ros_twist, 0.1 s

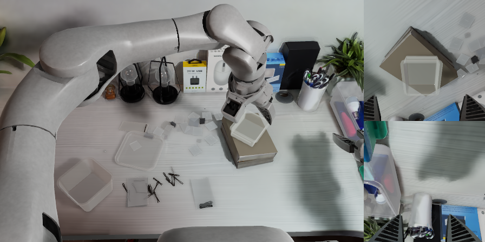R 494 -440 147, 83 4 -56, -10 99 -7, 63. L 542 -158 210, 37 -21 -90, 58 81 5, 119. Camera -94 39 891, 66 0 -75, -1 -100 -1

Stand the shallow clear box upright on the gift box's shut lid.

right_twist: {linear: {x: 0.000, y: 0.000, z: 0.000}, angular: {x: 0.00, y: 0.00, z: 0.00}}
right_gripper: {position: 0.065}
left_twist: {linear: {x: -0.003, y: -0.004, z: 0.002}, angular: {x: 0.00, y: 0.00, z: 0.00}}
left_gripper: {position: 0.120}
